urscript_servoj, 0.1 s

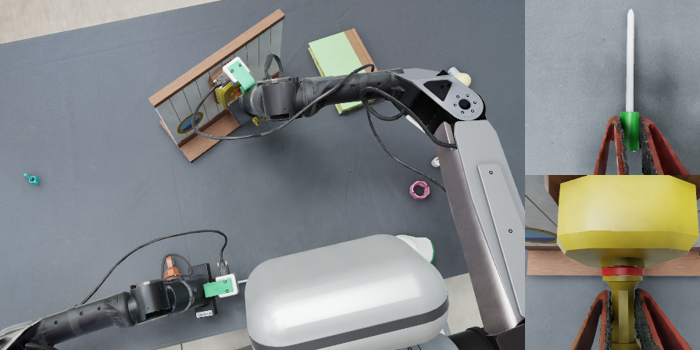R joints 37 168 -85 -34 -75 63, 554 5 195, 48 19 -85, 41 -91 2, 14. L joints 3 120 -35 46 57 6, 196 160 36, 2 -49 -87, -100 5 -5, 11. Camera 164 69 1029, 26 -7 -96, -25 -97 0
servoj([0.6427, 2.9289, -1.4869, -0.5941, -1.3030, 1.0913]) # right
rq_move(215) # right
servoj([0.0585, 2.0865, -0.6099, 0.8013, 0.9987, 0.1129]) # left
rq_move(224) # left

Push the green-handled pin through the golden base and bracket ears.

rq_move(255) # right
servoj([0.0114, 2.0862, -0.5274, 1.0282, 1.0847, 0.0202]) # left
rq_move(255) # left
